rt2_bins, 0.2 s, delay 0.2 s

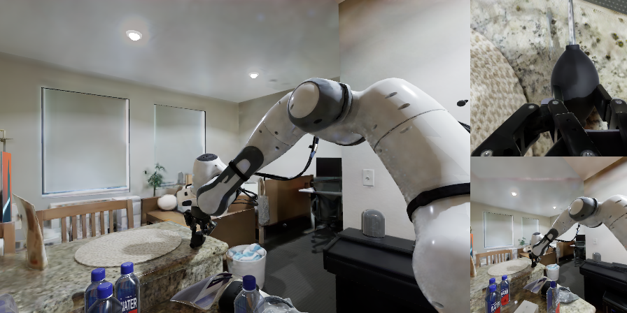R 775 -115 159, 42 -19 -88, -86 -39 -33, 37. Camera 42 414 458, 70 -71 1, -71 -70 -1

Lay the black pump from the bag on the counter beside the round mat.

0 128 128 128 128 128 128 255
